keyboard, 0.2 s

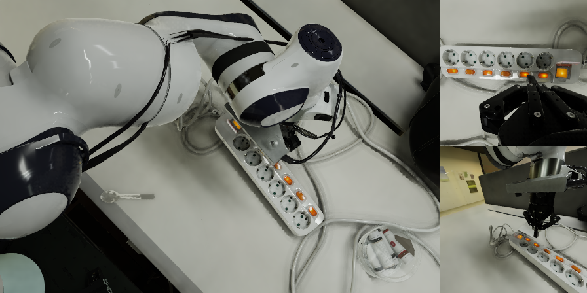R 97 946 267, -14 98 -15, -61 3 79, 0. Camera 1039, 0 97 26, 100 0 0

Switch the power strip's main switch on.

> a16 f1 w18 j1 x1
